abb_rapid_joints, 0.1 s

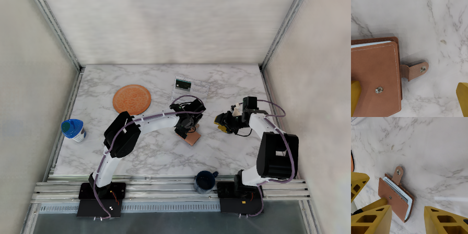R joints -5 85 46 -34 -41 26, 295 -226 81, 29 62 -73, -33 -65 -69, 31. L joints -55 124 96 -39 -8 -103, 306 -98 53, 33 -24 -91, 69 -60 41, 92. Camera -173 -10 954, 51 -1 -86, -1 -100 1
T_ROB_R: MoveAbsJ [-5.1,84.9,46.2,-34.2,-40.8,25.9], vmax, fine, tool0;
T_ROB_R: g_MoveTo 30.6;
T_ROB_L: MoveAbsJ [-54.5,123.6,95.6,-38.7,-8.0,-103.1], vmax, fine, tool0;
T_ROB_L: g_MoveTo 91.6;

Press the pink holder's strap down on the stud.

T_ROB_R: MoveAbsJ [-4.9,84.6,46.0,-33.9,-40.5,26.5], vmax, fine, tool0;
T_ROB_R: g_MoveTo 29.9;
T_ROB_L: MoveAbsJ [-53.6,124.0,96.5,-36.2,-7.1,-103.0], vmax, fine, tool0;
T_ROB_L: g_MoveTo 92.6;
